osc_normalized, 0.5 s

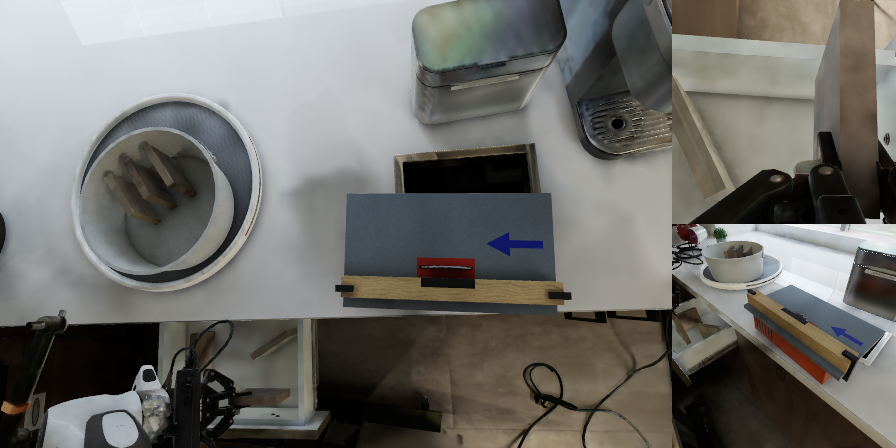R 239 136 17, 5 -58 -82, -99 -15 5, 17. Camera 456 -173 881, 17 17 -97, 9 -98 -16

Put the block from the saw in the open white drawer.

[-0.001, 0.000, -0.292, -0.005, 0.001, -0.001, 1.00]
